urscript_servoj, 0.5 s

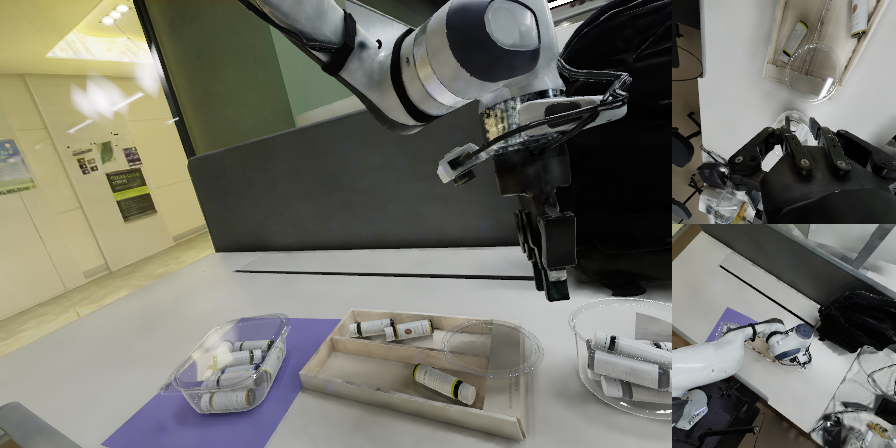R joints -12 44 -20 -89 6 122 43, 568 -343 121, -21 -8 -97, 94 24 -22, 34. Camera 154 -334 341, 82 52 -24, 48 -85 -22
servoj([-0.2016, 0.7764, -0.3524, -1.5549, 0.1072, 2.1339, 0.7496])
rq_move(151)

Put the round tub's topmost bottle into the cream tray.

servoj([-0.3698, 0.7981, -0.3046, -1.5130, 0.3197, 2.1754, 0.7983])
